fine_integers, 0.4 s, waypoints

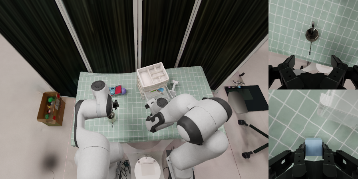R 310 -85 45, 10 7 -99, 57 -82 0, 31. L 283 230 255, 0 0 -100, 31 -95 0, 80. Camera -114 50 1233, 49 1 -87, -2 -100 -2
31047,-8494,4492,-29584,-9167,-1825,3129,28270,22986,25471,-31028,-4876,-23,7992

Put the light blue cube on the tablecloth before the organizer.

31305,-7918,3656,-29562,-9167,-1789,2091,28280,22984,25469,-31018,-4872,-25,7978
